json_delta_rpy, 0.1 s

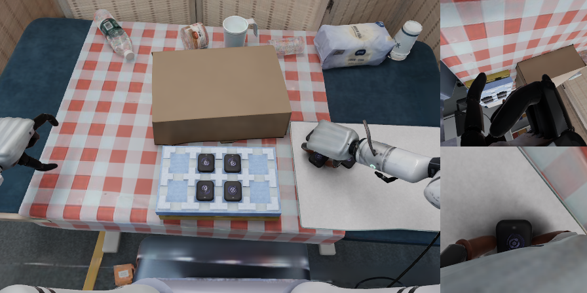R 393 -266 16, 0 0 -100, 69 73 0, 39, tips -5 90 127, -14 123 156, -17 76 90, -33 82 79, -47 83 64. L 352 378 131, 31 -66 -69, 94 8 34, 85, tips 31 77 137, 43 150 143, 33 86 79, 49 84 69, 60 88 52. Camera 13 15 723, 50 -2 -87, 0 -100 2

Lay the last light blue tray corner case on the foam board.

{"right": {"position": {"x": 0.2, "y": 0.1, "z": 0.8}, "grip": 0.53}, "left": {"position": {"x": -0.7, "y": -11.2, "z": -1.7}, "rotation": {"roll": 1.2, "pitch": 0.3, "yaw": -0.5}, "grip": 0.75}}
